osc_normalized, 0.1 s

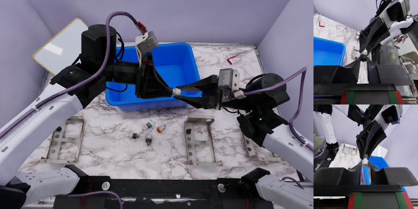R 229 -35 311, 9 99 12, 92 -12 36, 22. L 235 5 316, 2 -98 -19, -91 -9 40, 21. Camera -24 32 715, 47 0 -89, 1 -100 1

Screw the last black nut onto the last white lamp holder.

[0.003, 0.000, 0.009, -0.002, 0.226, 0.044, 1.00, -0.007, -0.002, 0.005, 0.009, -0.246, -0.054, 1.00]
